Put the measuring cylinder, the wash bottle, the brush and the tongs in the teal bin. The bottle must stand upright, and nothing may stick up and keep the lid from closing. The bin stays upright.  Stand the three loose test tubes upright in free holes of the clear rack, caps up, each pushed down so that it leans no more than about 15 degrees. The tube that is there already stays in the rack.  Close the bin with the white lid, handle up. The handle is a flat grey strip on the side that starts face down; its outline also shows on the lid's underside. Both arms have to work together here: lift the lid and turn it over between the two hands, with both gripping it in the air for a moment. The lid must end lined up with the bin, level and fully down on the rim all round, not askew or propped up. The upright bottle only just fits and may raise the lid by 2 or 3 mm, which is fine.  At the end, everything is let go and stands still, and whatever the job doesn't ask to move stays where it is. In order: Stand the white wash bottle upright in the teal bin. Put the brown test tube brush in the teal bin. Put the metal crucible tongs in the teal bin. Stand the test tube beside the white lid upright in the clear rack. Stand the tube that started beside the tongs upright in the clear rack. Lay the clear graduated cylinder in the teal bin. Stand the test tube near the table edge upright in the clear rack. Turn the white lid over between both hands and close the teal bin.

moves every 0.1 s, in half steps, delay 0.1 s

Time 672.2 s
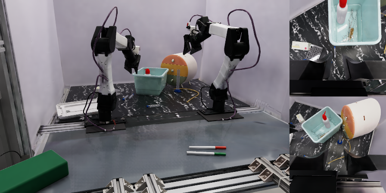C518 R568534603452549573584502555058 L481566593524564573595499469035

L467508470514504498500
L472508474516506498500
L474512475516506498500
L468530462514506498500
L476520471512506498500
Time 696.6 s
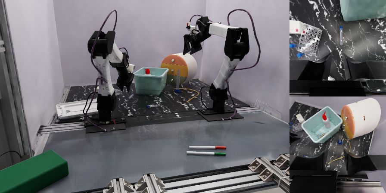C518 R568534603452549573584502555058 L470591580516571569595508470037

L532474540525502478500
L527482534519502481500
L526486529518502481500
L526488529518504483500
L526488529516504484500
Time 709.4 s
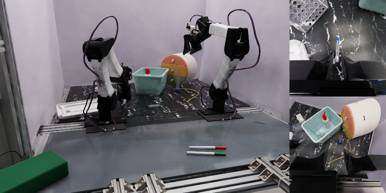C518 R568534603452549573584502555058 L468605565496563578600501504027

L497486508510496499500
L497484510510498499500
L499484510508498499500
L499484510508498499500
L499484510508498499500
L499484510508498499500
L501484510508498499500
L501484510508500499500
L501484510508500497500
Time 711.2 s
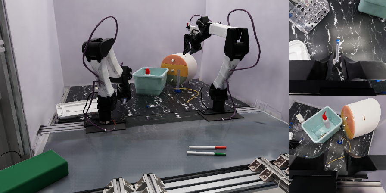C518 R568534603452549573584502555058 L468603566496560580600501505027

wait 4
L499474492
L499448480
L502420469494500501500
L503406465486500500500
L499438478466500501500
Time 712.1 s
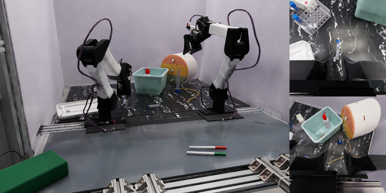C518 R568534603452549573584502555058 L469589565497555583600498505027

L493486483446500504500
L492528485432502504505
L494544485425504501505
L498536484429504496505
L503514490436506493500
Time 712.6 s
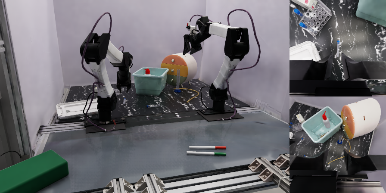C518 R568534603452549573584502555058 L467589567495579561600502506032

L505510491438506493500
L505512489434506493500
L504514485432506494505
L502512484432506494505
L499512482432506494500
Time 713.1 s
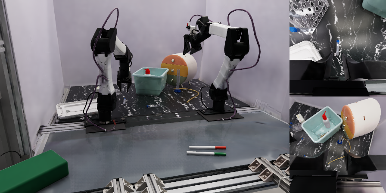C518 R568534603452549573584502555058 L468590572496593537600502507037

L499508478432506492500
L500506472447506494500
L499502468450506493500
L499498466452506493500
L501496480450504493500
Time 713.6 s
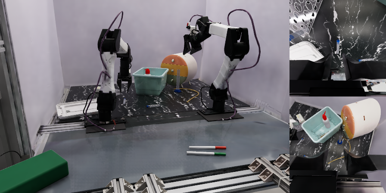C518 R568534603452549573584502555058 L467592574497599511600502505037

L500498484450502493500
L499500476450502493500
L499496468459502494500
L499490464469502492500
L501488462475502494500
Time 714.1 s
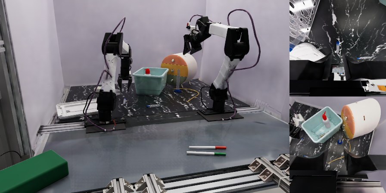C518 R568534603452549573584502555058 L467593577498600496600502505037

L501488465481502493500
L502488473483502494500
L501490476485502494500
L501490476485502494500
L501490478485502494500
L501490478485500494500
L501490478485500494500
L501490478485500494500
L501490478485500494500
L503490477485500494500
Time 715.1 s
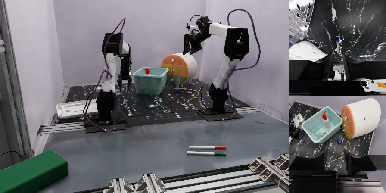C518 R568534603452549573584502555058 L467593575498600494600502504037

L503490477485500494500
L501492480487500494500
L501496480487500496500
L499496480487500496500
L499496480487502496500
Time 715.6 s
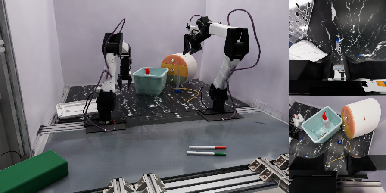C518 R568534603452549573584502555058 L467592575499600493600501504037

L501496480487502496500
L501496480487502496500
L501496480487500496500
L501496480487500496500
L501496482488500498500
L501498482488500498500
L499498482488500498500
L499524480488500498500
L499544480490500497500
L499548478488500498500
L499556478488500498500
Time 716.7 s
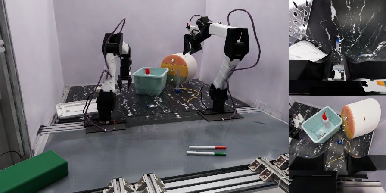C518 R568534603452549573584502555058 L467595574499600491600501504037

L500552484490500497500
L500550484492500497500
L499544482492500497500
L499538482492500497500
L499532482492498497500
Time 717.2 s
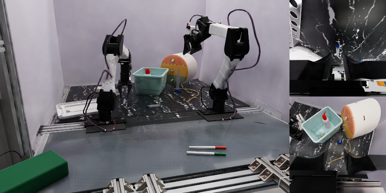C518 R568534603452549573584502555058 L467603574499600492600501504037

L499530480490498497500
L499532478488500498500
L499532478488500498500
L499528476488500498500
L499522476488500498500
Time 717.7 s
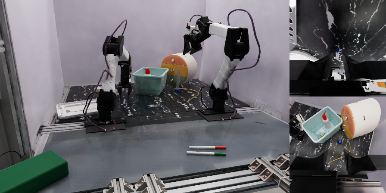C518 R568534603452549573584502555058 L468606574500600492600501504037

L499514476490500497500
L499512476488500498500
L499512476488498498500
L499510476488500498500
L499510476488500498500
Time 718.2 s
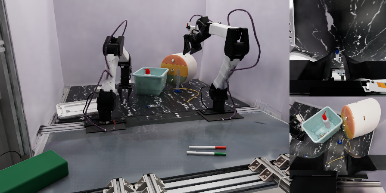C518 R568534603452549573584502555058 L468607574500600493600501504037

L499510476488500498500
L498510474488500498500
L498510474488500498500
L498510474488500498500
L498510474488498498500
L498508474488498498500
L499508476488500498500
L499506480490500497500
L499506480490500497500
L499506482490500497500
L499506482490500497500
L499506482490500497500
L499504482492500497500
L500504484492500497500
L500504484492500497500
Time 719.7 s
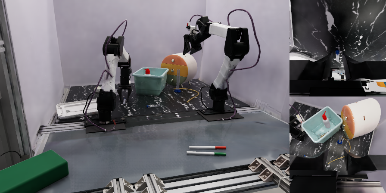C518 R568534603452549573584502555058 L467608574500600491600500504037

L502504484492500499500
L502504484492500499500
L502504484492500499500
L500504484492500499500
L502504484492500499463
L500504484492500499463
L500504484492500499475
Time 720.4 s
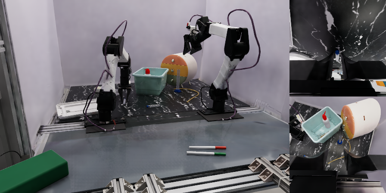C518 R568534603452549573584502555058 L468608573501600491600499504011

L498504484492500499490
L500504484492500501490
L500504484492500501490
L498504484492500501490
L498504484492502501490
L498504484492502501490
L500504484492500501490
L498504484492500501490
L498504484492500501490
L498504484492500501490
L498504484492500501490
L498504484492500501490
L498504486492500501490
L498504488494500501490
L499502492
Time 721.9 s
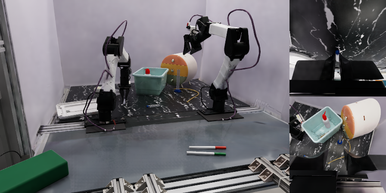C518 R568534603452549573584502555058 L467608572501599489600500504011

L499502494
L499502494
L499504496
L499502496
L499472496
L499442496
L497416507508500503490
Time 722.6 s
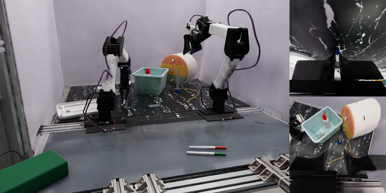C518 R568534603452549573584502555058 L467606570500599485600500504011

L495394523525498503490
L491400538543494506490
L488406546556492510490
L484422555565490513490
L482442557567488517490
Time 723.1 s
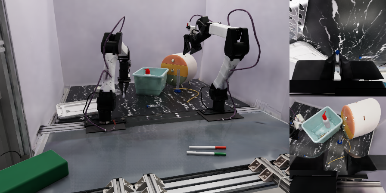C518 R568534603452549573584502555058 L466594572499600500600501506010

L481452563569486516490
L482450571571486516490
L485444579575486515490
L488438583579488515490
L488434585581488517490
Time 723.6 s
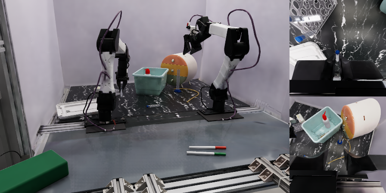C518 R568534603452549573584502555058 L462592577490595528599507513010

L486430585581486517490
L487424589583486514490
L485422589585484514490
L484416587585484514490
L486410587587484514490
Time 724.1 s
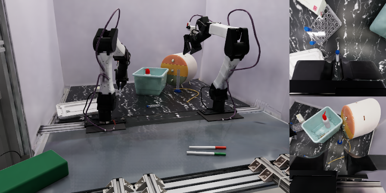C518 R568534603452549573584502555058 L459589583479581556597511520010

L485402591587486514490
L485396589589486513490
L483388589589486513490
L483382589591486513490
L481372590591486511490
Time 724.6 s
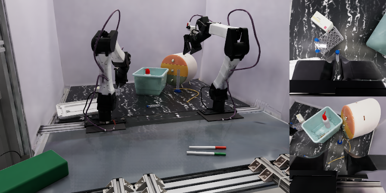C518 R568534603452549573584502555058 L456586592470556577595511528010

L478368588593486511490
L481396578582486510490
L483428563570488508490
L486442546557490506490
L491442534549492501490
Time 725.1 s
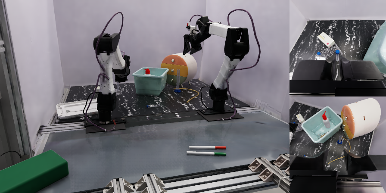C518 R568534603452549573584502555058 L453583603465528589594509534010

L494436527542492498490
L495440521538492497490
L494452515530492498490
L495464511526494498490
L495468509524494499490
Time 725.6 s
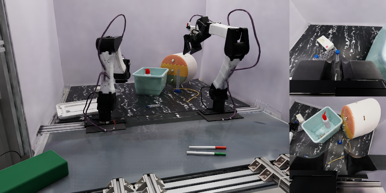C518 R568534603452549573584502555058 L453582605464521591593506535010

L497464508524496497490
L497462508522496497490
L497462507518496497490
L497464507518496497490
L497462507518496497490
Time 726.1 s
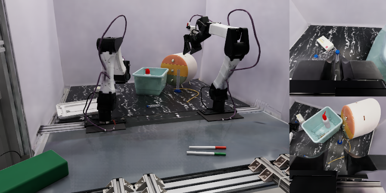C518 R568534603452549573584502555058 L453582605464518591593505536010

L497464507516496498490
L497464507516496498490
L497464507516496498490
L499464506516496498490
L497464507516496498490
L497464507516496498490
L497464507516496498490
L497464507516496498490
L497464507516496498490
L497464507516496498490
L499466506516496498490
L499472506512498498490
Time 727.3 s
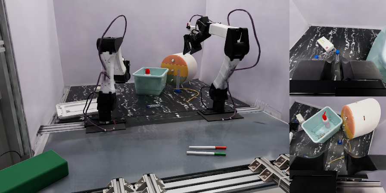C518 R568534603452549573584502555058 L453580606463515592593503537010

L501480504508498499490
L502486502
L502490502
L502490502
L504490501
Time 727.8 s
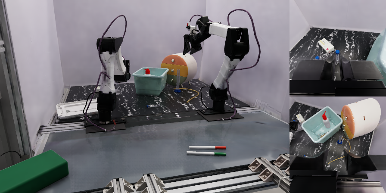C518 R568534603452549573584502555058 L452579606462513591592502538010

L504490501
L505490503
L502490502
L505490503
L503496504
L501502506
L499506506504500499490
L499510506
L499512504
L498512502
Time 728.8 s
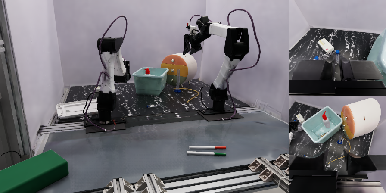C518 R568534603452549573584502555058 L452580606461512591592502539010

L498508500
L498506500
L498504500
hold
hold
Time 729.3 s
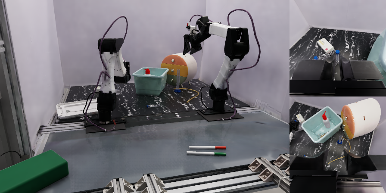C518 R568534603452549573584502555058 L452581606461511592592501539010

L498504500
L498504500
L498504500
L498504500
L498504500
L498504500
L498504500
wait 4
L502502500
L502504500
L500508500
L502510500
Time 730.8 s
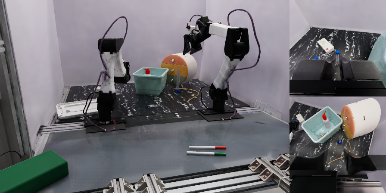C518 R568534603452549573584502555058 L452582606461512591592502539010

L502510500
L502508500
L502506502
L502508502
L502510502
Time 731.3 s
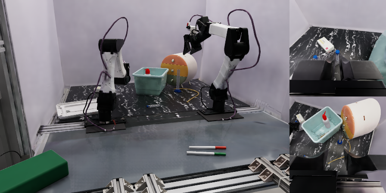C518 R568534603452549573584502555058 L452584606461512591592501539010

L502510500
L502514500
L502516500
L502510502
L502510502
